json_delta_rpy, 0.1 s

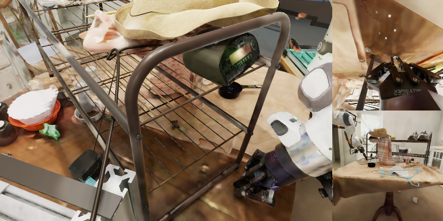R 500 613 24, 45 -8 -89, 18 98 0, 17. Camera 661 892 496, 4 -76 -64, -100 -6 0

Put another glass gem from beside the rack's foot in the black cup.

{"arm": {"grip": 0.00}}
